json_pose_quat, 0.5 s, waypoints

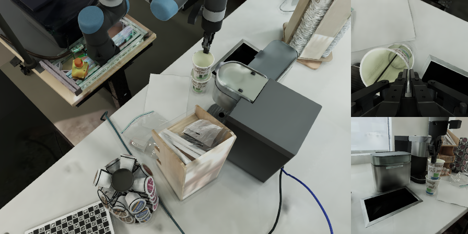R 530 165 225, 4 -12 -99, -37 92 -12, 4. Camera 935 -486 1105, -30 35 -89, 75 66 1
{"arm": {"position": [0.530, 0.165, 0.225], "rotation": [0.011, -0.189, 0.980, -0.061], "gripper": 0.004}}

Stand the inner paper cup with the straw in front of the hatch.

{"arm": {"position": [0.530, 0.165, 0.254], "rotation": [0.011, -0.188, 0.980, -0.061]}}
